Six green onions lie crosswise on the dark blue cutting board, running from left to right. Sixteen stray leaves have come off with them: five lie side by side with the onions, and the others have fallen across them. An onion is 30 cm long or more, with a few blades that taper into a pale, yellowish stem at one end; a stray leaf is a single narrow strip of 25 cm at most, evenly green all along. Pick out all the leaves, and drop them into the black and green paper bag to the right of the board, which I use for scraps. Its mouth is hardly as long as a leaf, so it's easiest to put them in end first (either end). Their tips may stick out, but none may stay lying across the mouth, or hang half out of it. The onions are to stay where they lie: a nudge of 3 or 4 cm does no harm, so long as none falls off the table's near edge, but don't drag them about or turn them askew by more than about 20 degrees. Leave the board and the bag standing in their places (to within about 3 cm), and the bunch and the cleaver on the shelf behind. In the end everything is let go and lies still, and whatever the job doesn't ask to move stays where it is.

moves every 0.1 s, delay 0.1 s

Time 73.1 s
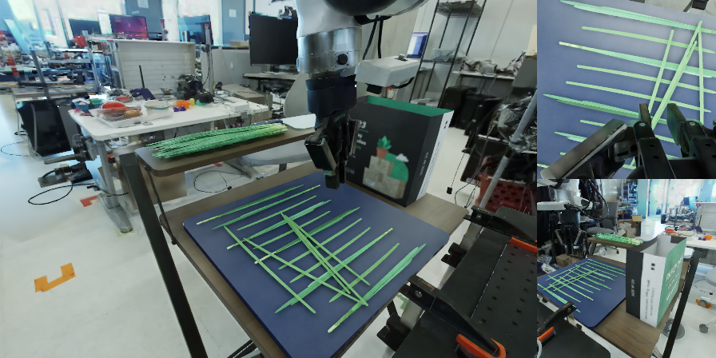C528 R529556349519598489438503422023e588416296

R473532474494500493500
R474533475494500493500
R475535477494500493500
R476537478495500493500
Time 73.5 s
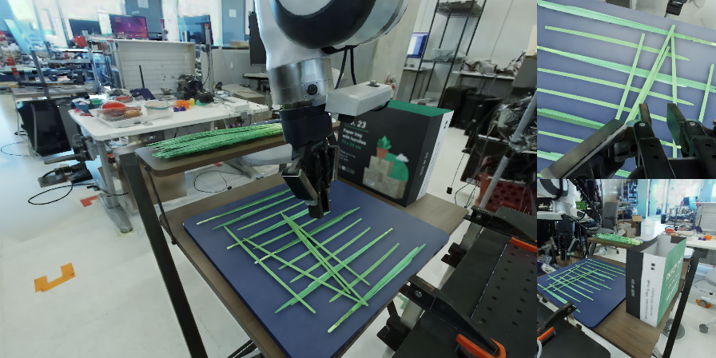C528 R522565339524595482441500420023e581423298

R480539483496501494500
R484538488498501495500
R489529493500502496500
R493525498501502497500
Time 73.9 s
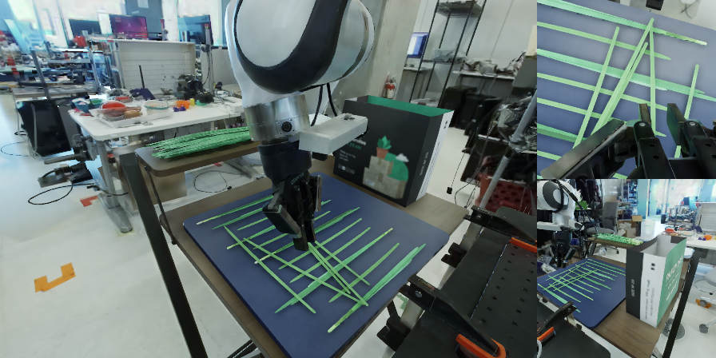C528 R517575333528593478442498418023e574432300

R495521502501503497500
R495519504502503498500
R495515504502503498500
R496514504502503499500
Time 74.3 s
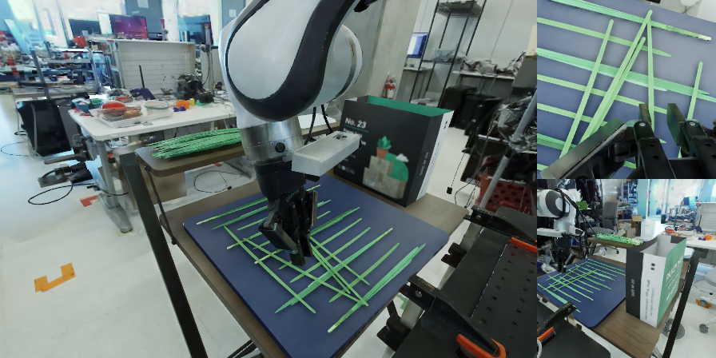C528 R517581332529593477442498418023e571436302

R496513504502502499500
R496513504503502499500
R496512504503502499500
R496512504503502500500
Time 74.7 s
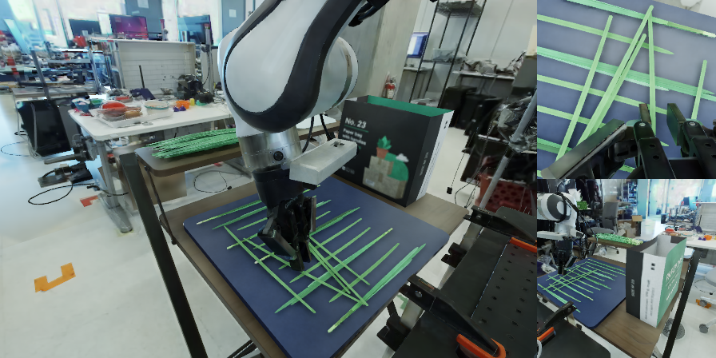C528 R517584332530592476442498418023e570439302

R496512504503502500500
R496511504503502500500
R496510504503502499500
R496507505503502499500
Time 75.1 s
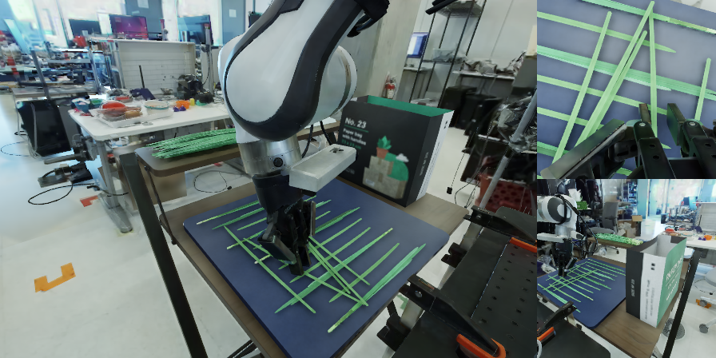C528 R517586332530592476442498418023e570440303

R496506505503502499500
R496505504503502500500
R497504504503502499500
R497504504503502499500
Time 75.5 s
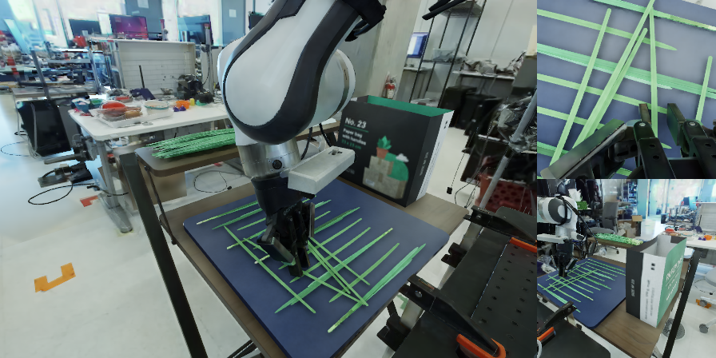C528 R516587332530592476442498418023e569441303

R498504504503502499500
R498503503
R500502503
R501501503
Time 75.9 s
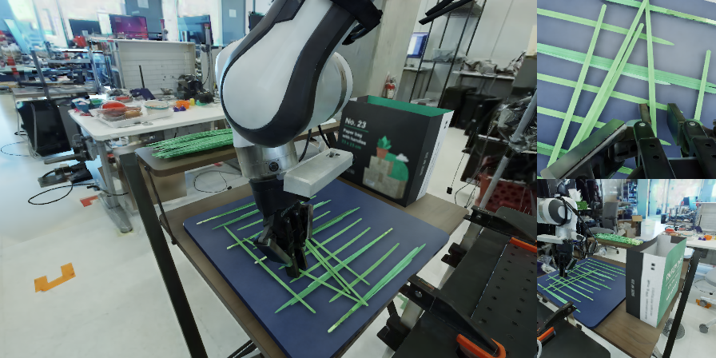C528 R515588332529593477440499420023e569442303

R502500504
R502499503
R502499502
hold
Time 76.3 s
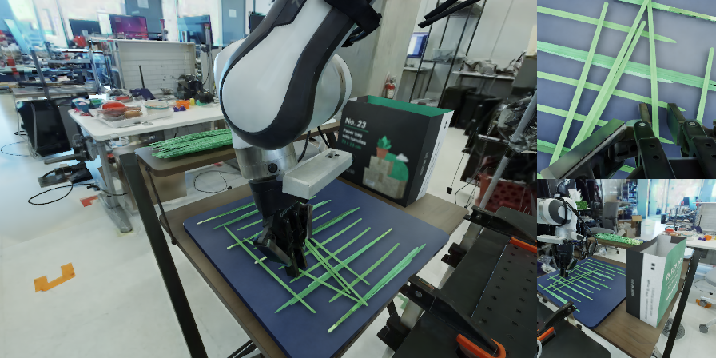C528 R515588333530593478440500420023e568442302

hold
hold
hold
R500499499500500500477
R500499499500500500477
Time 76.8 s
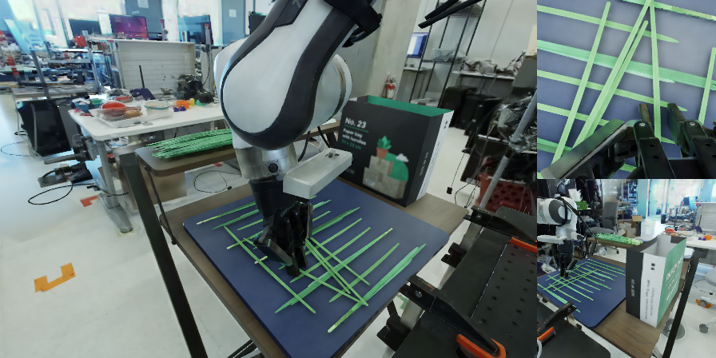C528 R516588333530593478441500420021e568442302

R500499499500500500480
R501499499500500500491
R501494500499500500495
R501490501499500500495
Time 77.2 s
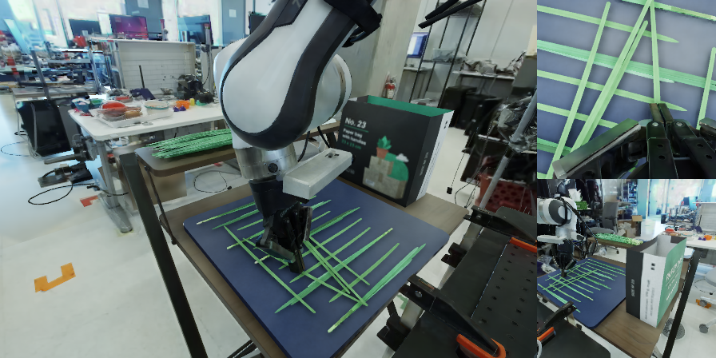C528 R516588333530593478441500420005e569442302

R505476505500500501495
R508463509
R517445518502501502495
R527432524504502503495
R537426529505503504495
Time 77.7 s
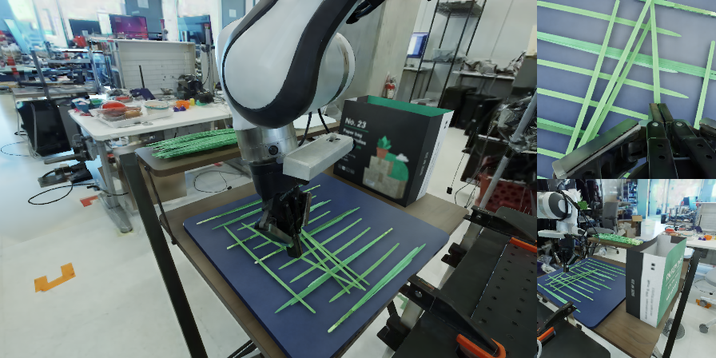C528 R515581338528594481440502420005e571437301

R542425530506504505495
R544430530506504506495
R543436529507503507495
R542442529507502507495
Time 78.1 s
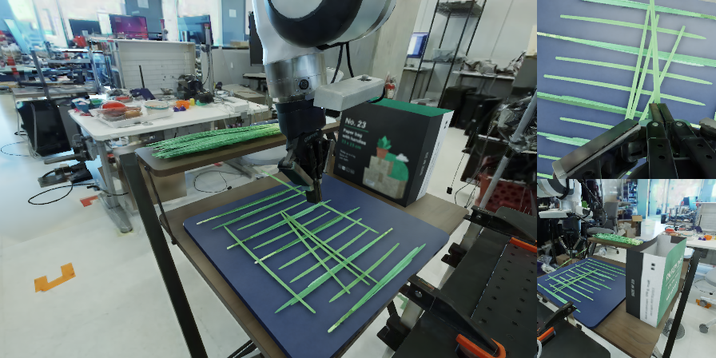C528 R524558351522597489435506425005e583421298

R541447528508502507495
R539450529508502508495
R538452529508501508495
R538454530508501508495
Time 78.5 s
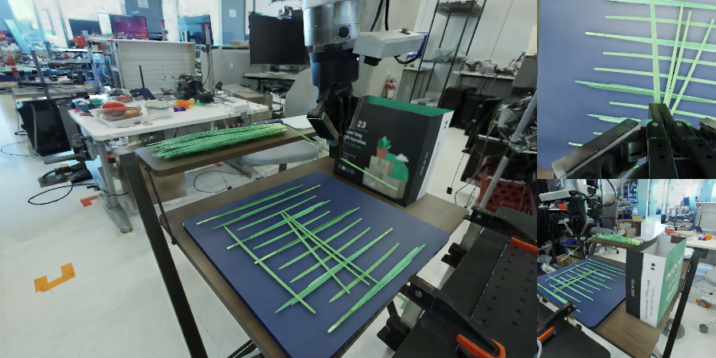C528 R534543363515599497431508428005e594412294

R538456530508501507495
R537458531508501507495
R536460531508501507495
R536462531508501507495
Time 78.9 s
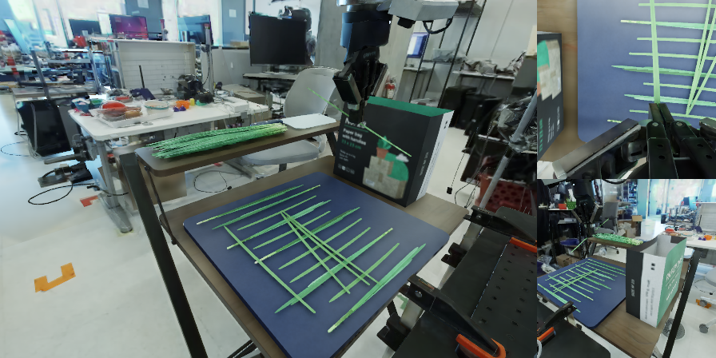C528 R542532373509599505428510432005e602406291

R536464532508501507495
R535466532508501507495
R535468532508501507495
R534471531508501506495
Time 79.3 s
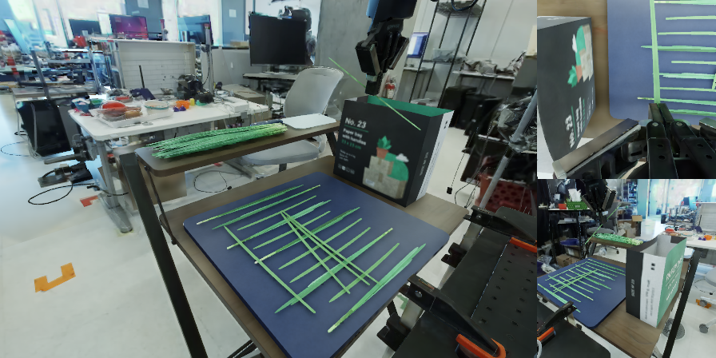C528 R551521385503599514424511436005e609403288

R533473530507501506495
R525481521505500504495
R525483522505499504495
R525484524505499505495
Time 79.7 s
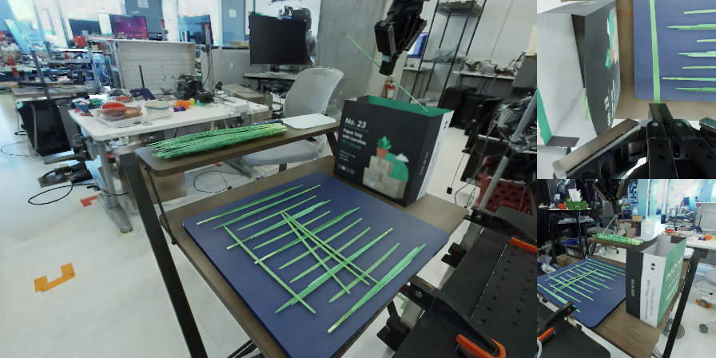C528 R559514395499598521421512440005e614401287

R521488519504499504495
R524488522504500504495
R524488525505500505495
R518491519503499505495
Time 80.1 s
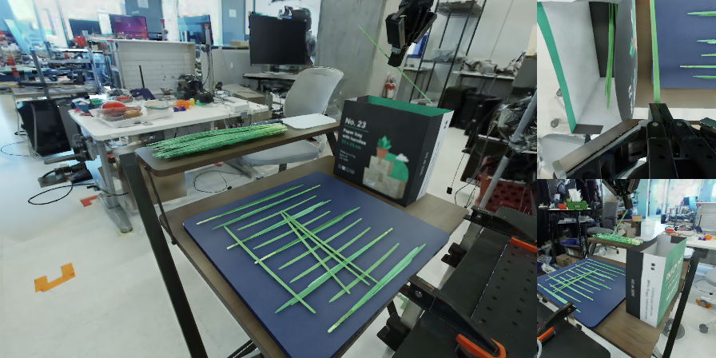C528 R567510404496596528420514442005e616401287

R521493524503500505495
R523496528504500505495
R525504534505500506495
R527513537505500505495
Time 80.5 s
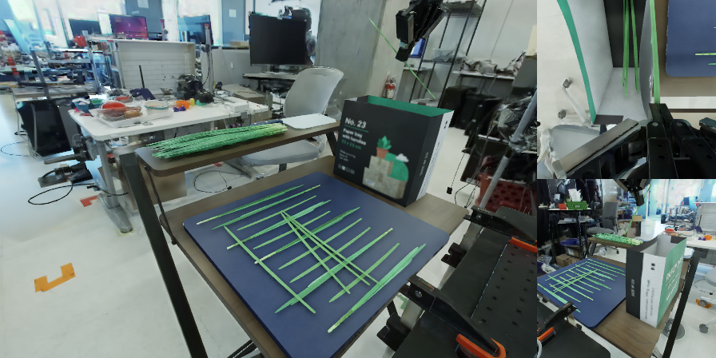C528 R572508410493595531418513444005e617401289

R523526534505501505495
R518534530505501504495
R511531522504500503495
R506530515503499502495
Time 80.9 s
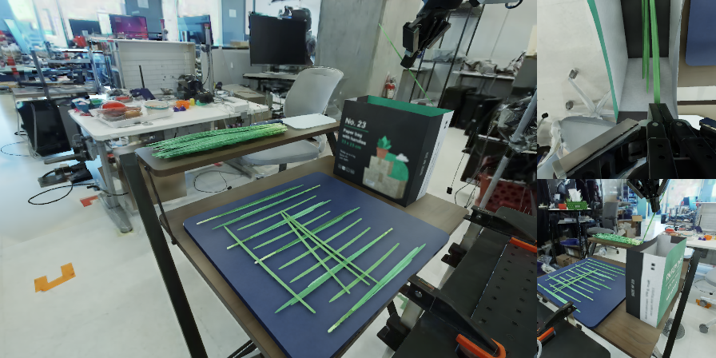C528 R580514419490592537416512447005e616404294

R503526510502499502495
R502522507502499503495
R502518506502499503495
R503516504502499502495
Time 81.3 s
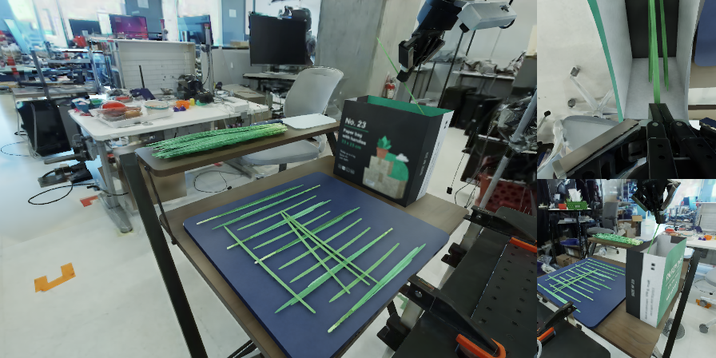C528 R580520421489591539416512448005e614406298

R503514503
R502513501
R502513501501499502495
R502511501
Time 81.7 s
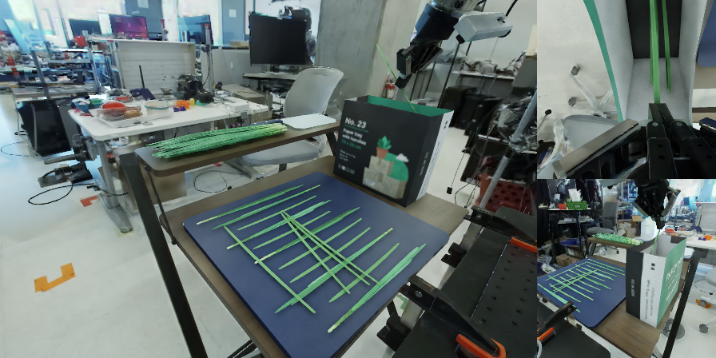C528 R580524422489591540415513449005e613407300

R503510501
R503510501
R503508501
R502506500
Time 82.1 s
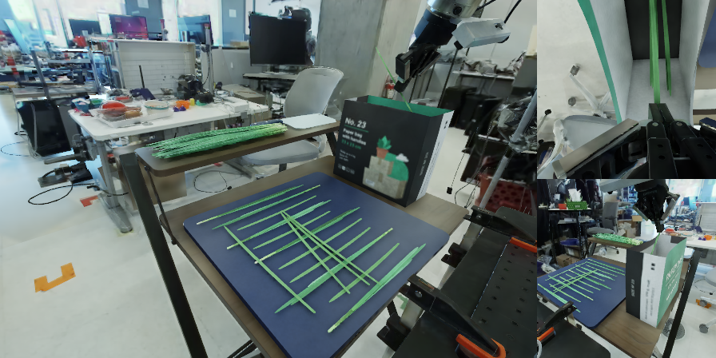C528 R580526422489591541415512449005e612408301

R502505500
R502503500
R502503500
R503503500
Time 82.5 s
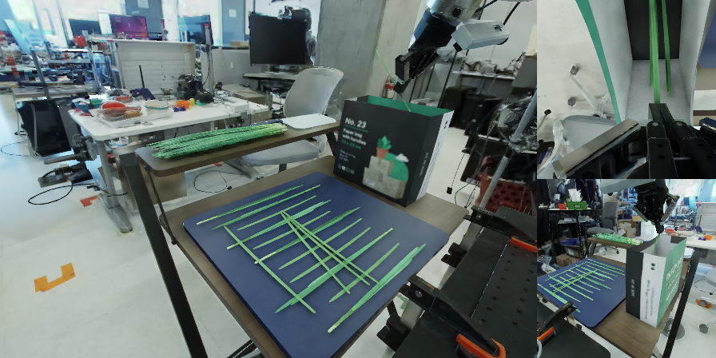C528 R580527422488591541415512449005e612408302

R503503500
R502502500
hold
hold
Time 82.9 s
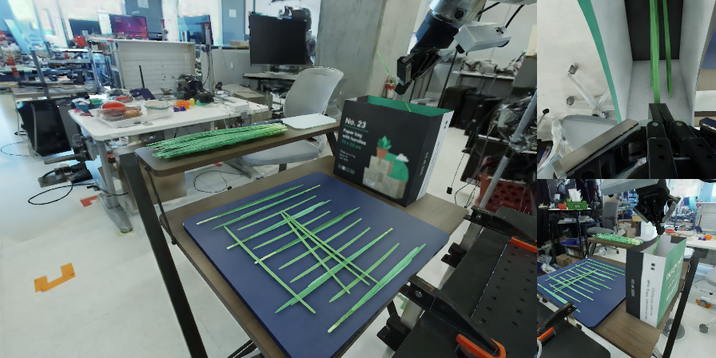C528 R581527422487590541415512448005e613408302

hold
hold
hold
hold
R500499501500500500517
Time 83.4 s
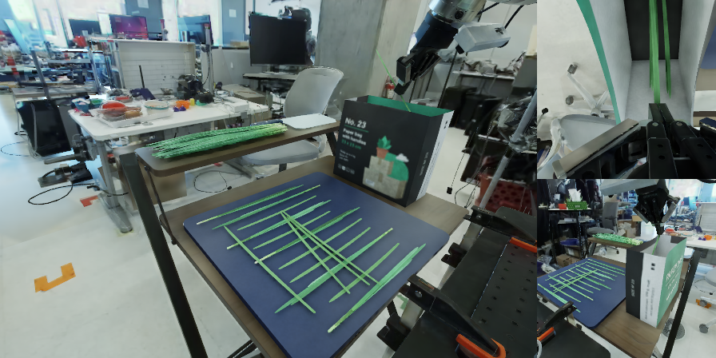C528 R581527422487590541416512448005e613408302

R500498501500500500517
R497497495499500500515
R493496490498501500506
R486496480497501499500
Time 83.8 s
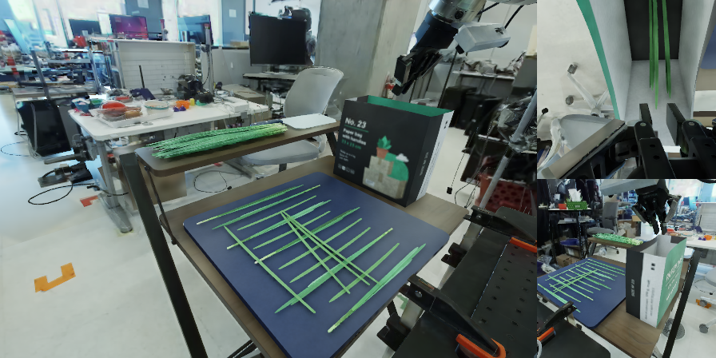C528 R581527422487590541416512448022e613408302

R480497470495502498500
R477499460492502497500
R477501454490503496500
R479502452489503496500
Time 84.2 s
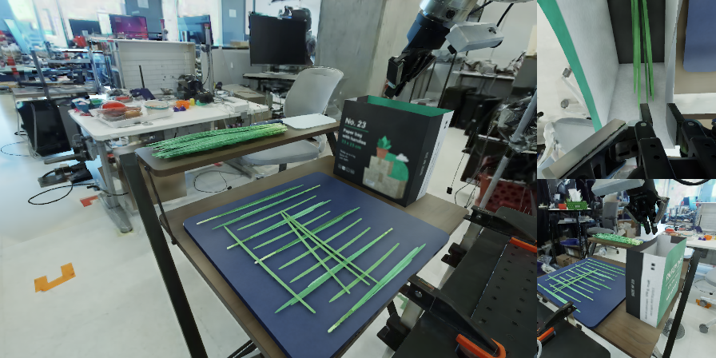C528 R574528416488592538416511447022e611408300

R481504453489504495500
R483506453489504495500
R484508454489504494500
R484509455488504494500
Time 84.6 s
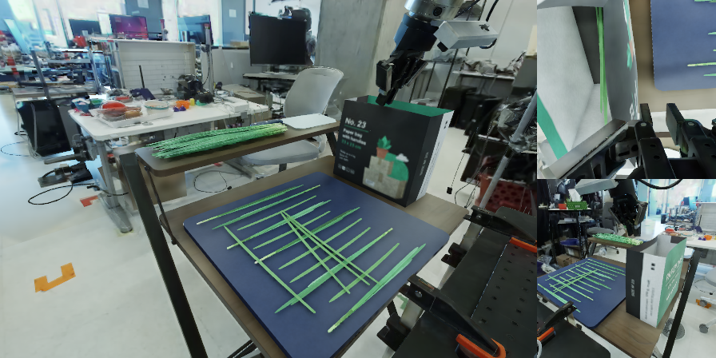C528 R564532403491596528415507447022e608406296

R485510456488504494500
R485511458488505493500
R484511459489505493500
R483513460489505493500
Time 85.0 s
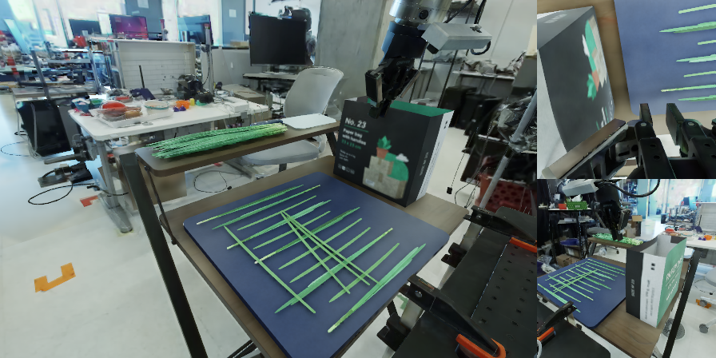C528 R557537390495598517414504448022e606406294

R482515461489504493500
R482517463488504492500
R481519464488505492500
R480520467488505492500
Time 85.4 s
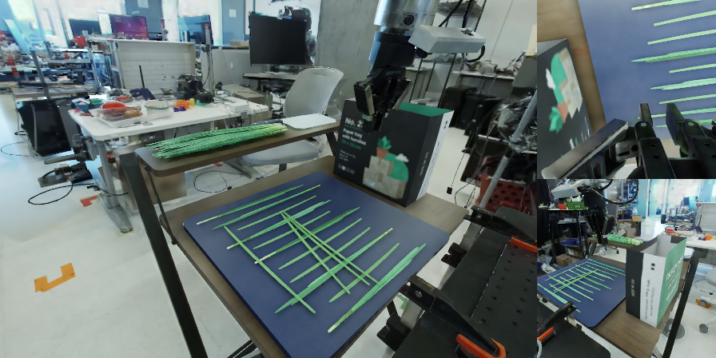C528 R551542378499600506414503449022e603407294

R478521468488505493500
R478522468488505493500
R477523468488505493500
R478523468488506492500
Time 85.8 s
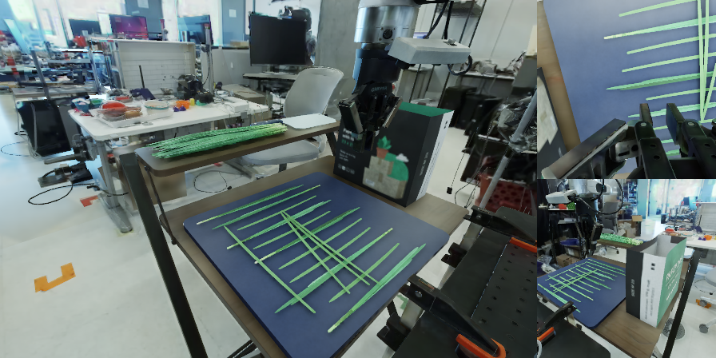C528 R545547369503600497413501450022e599409295

R477523469488506492500
R477524470489505492500
R478525470489505493500
R478526471489505493500
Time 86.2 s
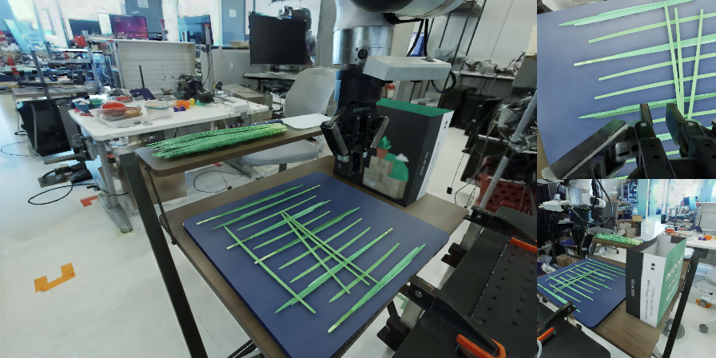C528 R538555358507599486412499452022e593414297

R479527471489505493500
R480528472490505492500
R480529473490505492500
R480531474491504492500
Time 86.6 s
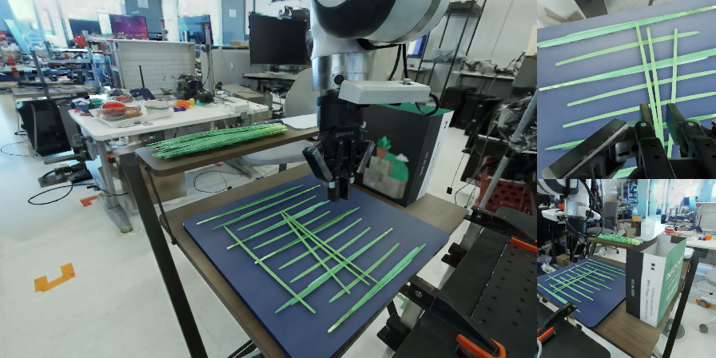C528 R532563349510596476411498454022e587420300

R481533475491504493500
R485534481494504493500
R489533486496504494500
R494525493497503495500
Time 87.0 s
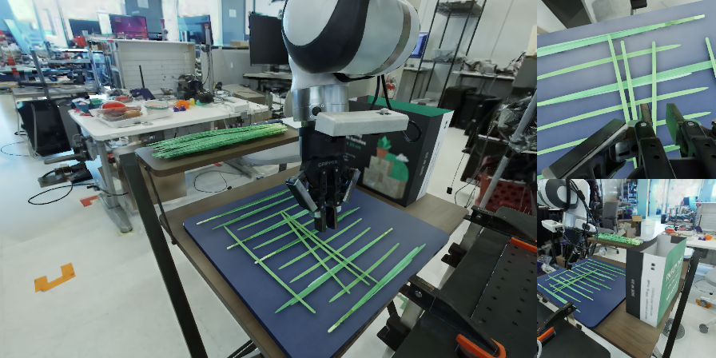C528 R526575340513594468411497455022e580428304

R496521498499503496500
R497518502500503496500
R498517503500503497500
R498513503501503497500
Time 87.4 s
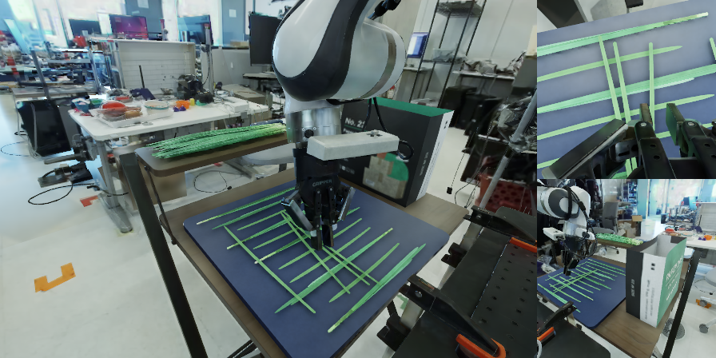C528 R526580339514593466410497456022e578432305

R498512503501502497500
R498511504501502497500
R498510504501502498500
R498509504501502498500
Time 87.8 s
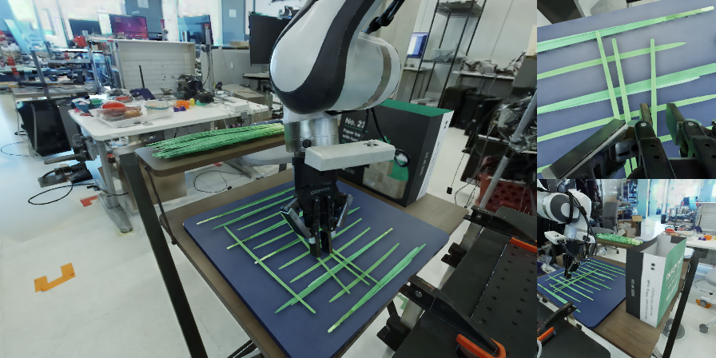C528 R526584339514593466410498456022e576435306

R498509503501502498500
R498509503501502498500
R498507503501502498500
R499506503501502498500
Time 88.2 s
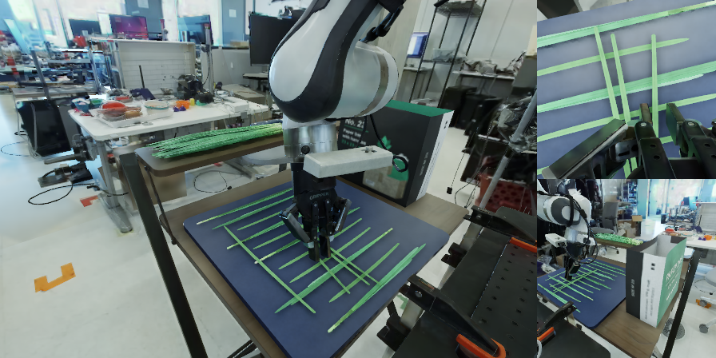C528 R526586339514593466410498456022e576436307

R499504503501502498500
R499502503501502498500
R499501503501502498500
R499501503501502498500
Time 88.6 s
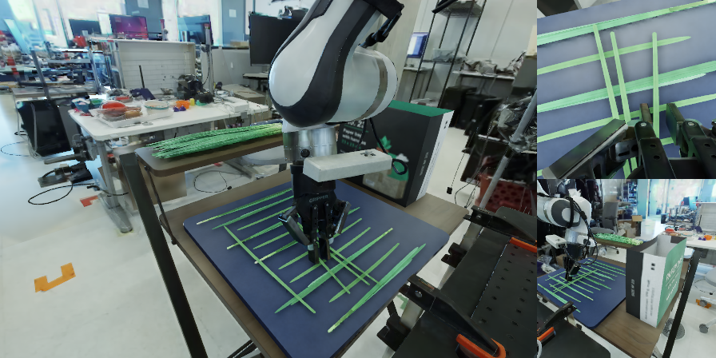C528 R526587339514593466410498456022e575437307

R499501503501502498500
R500501502
hold
R502500500
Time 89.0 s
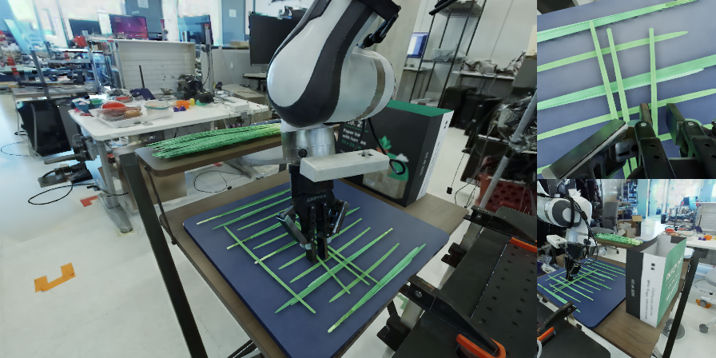C528 R525588340514593467409499458022e575438307

R503499500
R503499500
R503498500
R503498501
R503498501
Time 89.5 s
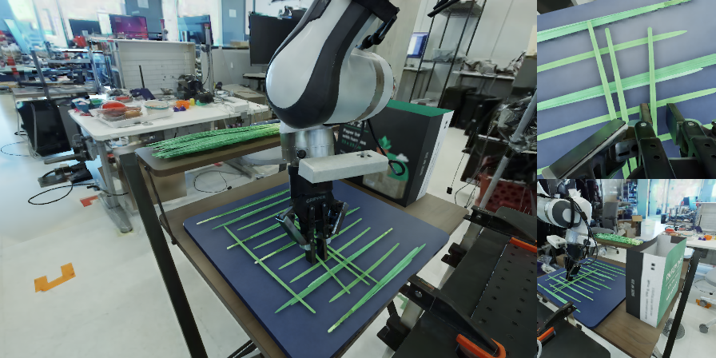C528 R525588339514593467409499458022e575438307

R503498501
R502498500
hold
hold
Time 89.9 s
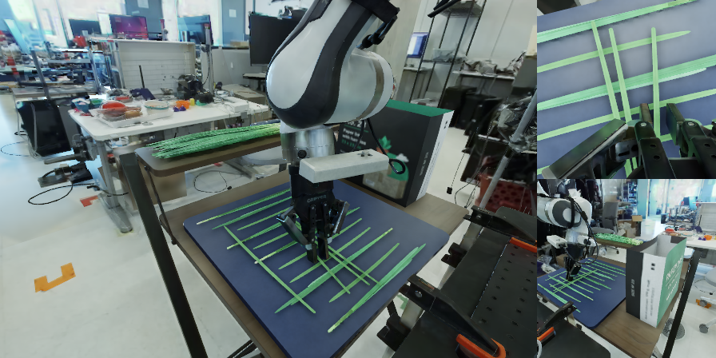C528 R525588340515593467410500457022e575438307

hold
R500499500500500500478
R500499500500500500478
R500499500500500500482
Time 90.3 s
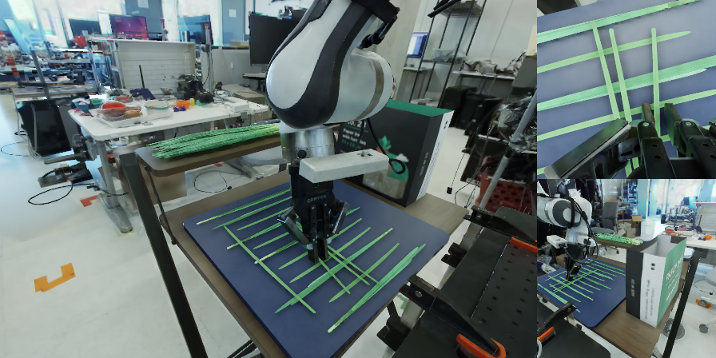C528 R525588340516593467410500457013e575438307

R500499500500500500492
R500494500500500500495
R501490500500500500495
R503477504500500500495
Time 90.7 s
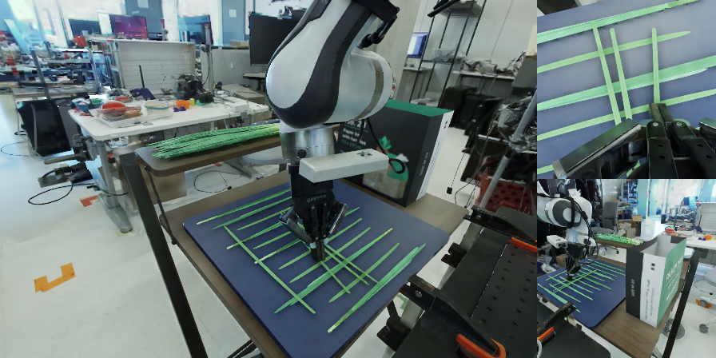C528 R525588340516593467410500457005e575437307

R506465507
R513449515504500502496
R520437521506499503495
R528431524509499504496
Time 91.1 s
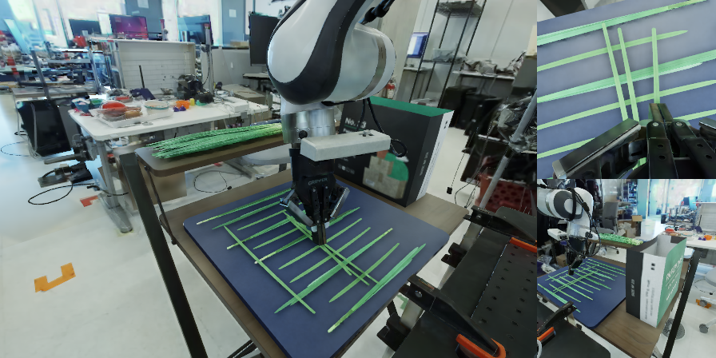C528 R526579344516594469410501457005e578432305

R534429525510498504496
R537433525510497505496
R538438525511497506495
R537444526511496506496
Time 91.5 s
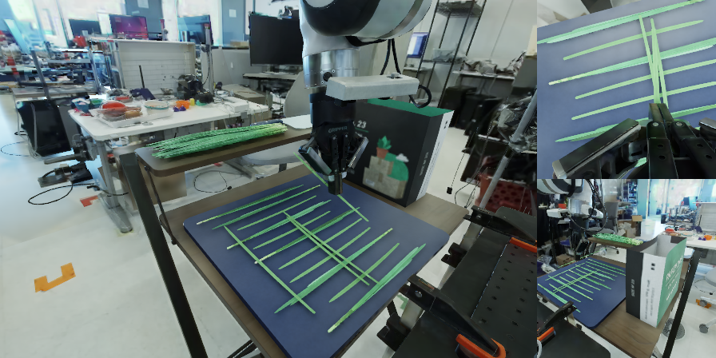C528 R533559355514597479410503457005e587419300

R536448528511495507496
R534453530512495508496
R533456531512495508496
R532459531513495508496
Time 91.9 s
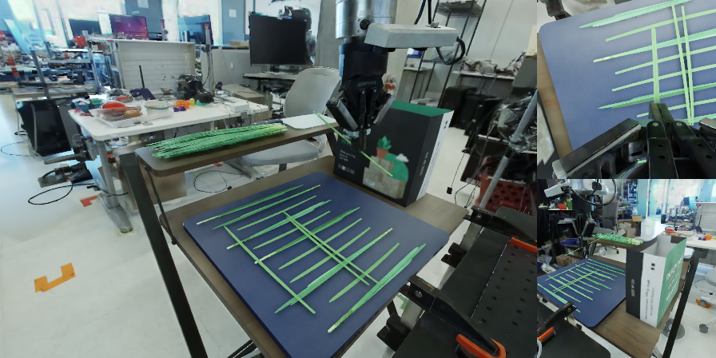C528 R543542365510599490411505456005e598410294

R531461531513494508496
R531463531513494507496
R531465532512494507496
R530467533512494507496
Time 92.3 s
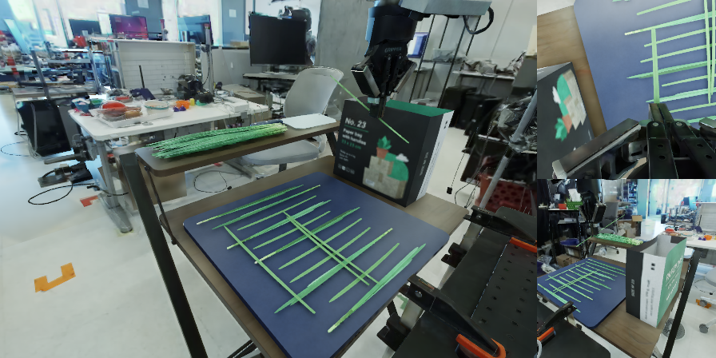C528 R552530376506600502411506454005e607404290

R530470533512494507496
R529473533512494506496
R528476532511494506496
R520484523509495505496
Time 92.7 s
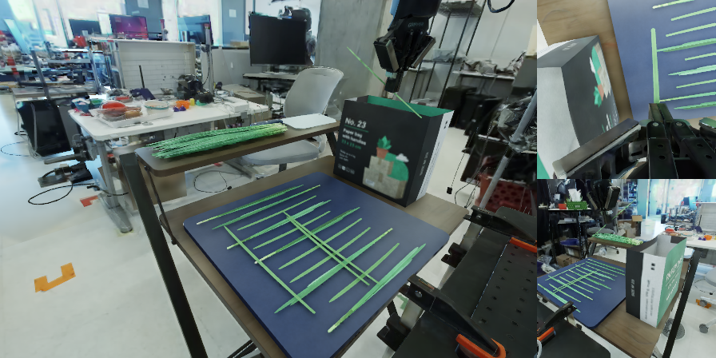C528 R561520387501599513412507453005e613401287

R520487524509495505496
R521488527509495505496
R516492521508495504496
R520493524508495504496
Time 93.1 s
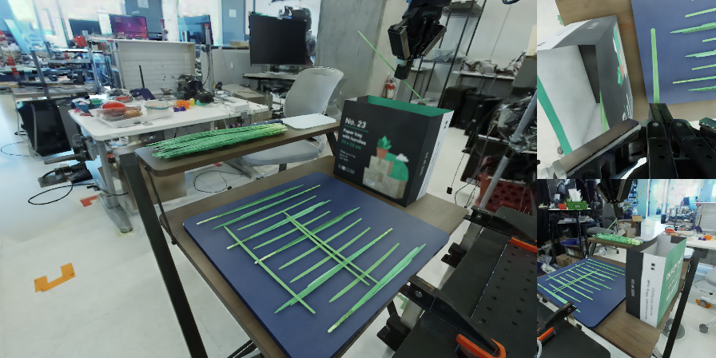C528 R567516395498598520412508452005e616400286

R521493527509495504496
R525498532509495504496
R527502535509495505496
R526513535509495505496
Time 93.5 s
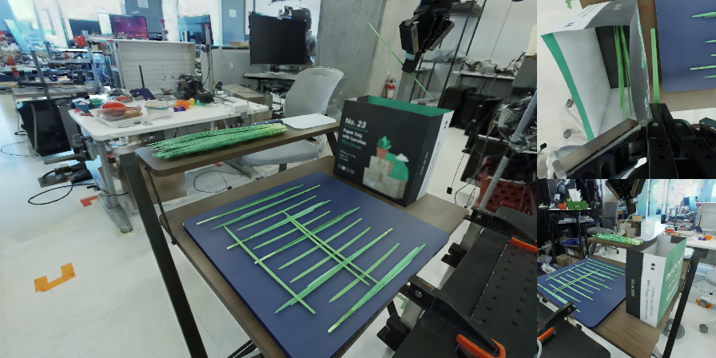C528 R574513403496596526413510451005e618401287

R524523535509495505496
R519534531509496504496
R515539527509496503496
R509534520507497503496
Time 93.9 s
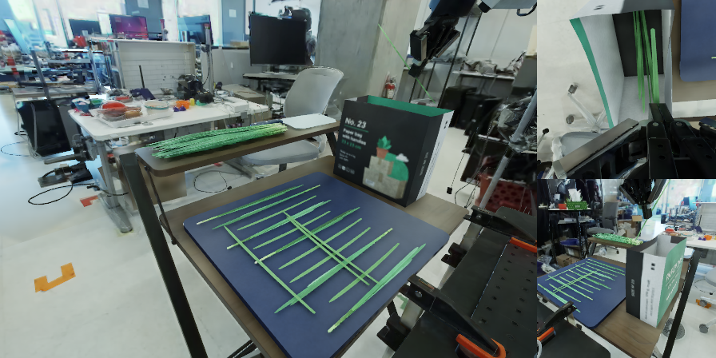C528 R582517411491594533414510450005e617402291

R505531515507497502496
R503526512506497502496
R502522510506497502496
R503518509505498502496
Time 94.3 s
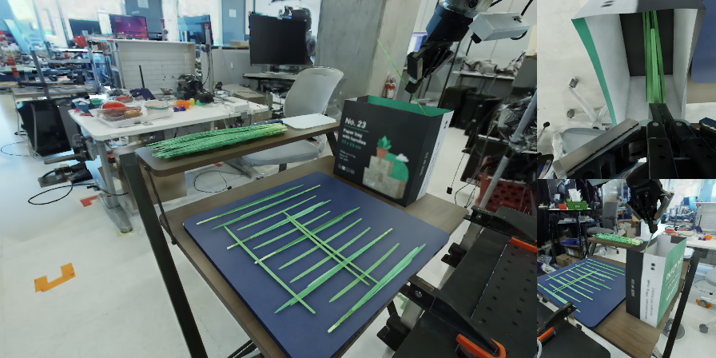C528 R584526415490593536415511449005e614405297

R503515508505498502496
R503513507505498502496
R503513506505498502495
R504513505504498501496
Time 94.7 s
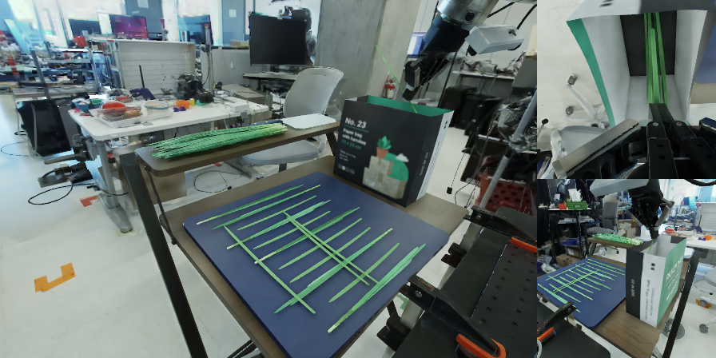C528 R584530416488592538415510448005e614407299

R504511505504499501496
R504510505504499501496
R503510505504499501495
R503508504504499501496
